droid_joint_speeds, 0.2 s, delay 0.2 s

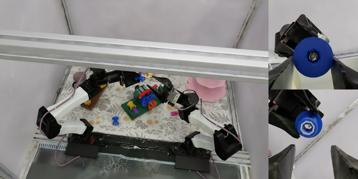R joints 38 51 25 65 -41 -27, 156 -47 389, 4 88 47, 55 -41 73, 47. L joints -38 52 50 7 31 -86, 168 25 402, 37 -93 7, -15 2 99, 45. Camera -585 -59 1262, 62 8 -78, 13 -99 0

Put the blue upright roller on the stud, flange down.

[0.00, -0.02, 0.00, 0.01, 0.04, 0.02, 0.46, -0.01, 0.00, -0.01, 0.01, -0.02, 0.00, 1.00]
